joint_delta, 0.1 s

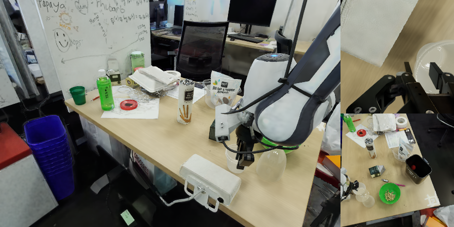R joints 26 25 -14 -145 14 169 140, 453 58 71, 4 -6 -100, 64 -76 7, 33. Camera 258 521 527, 65 -55 -53, -63 -77 2

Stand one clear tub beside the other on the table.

R531453460491481458516499
